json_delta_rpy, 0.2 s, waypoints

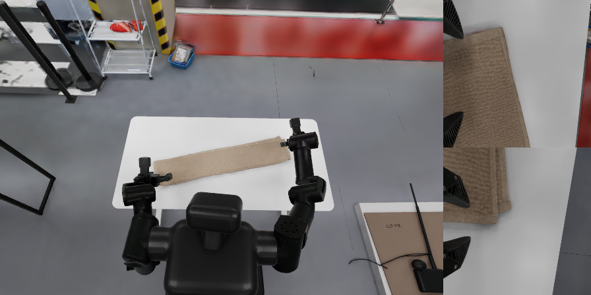R 645 -401 47, 47 2 -88, 18 -98 7, 43. L 424 301 60, 63 -20 -75, -9 -98 18, 95. Camera -110 -16 1332, 48 0 -87, 4 -100 2

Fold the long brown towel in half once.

{"right": {"position": {"x": 3.0, "y": 1.1, "z": -4.7}, "rotation": {"roll": -0.1, "pitch": 0.2, "yaw": 0.0}}}
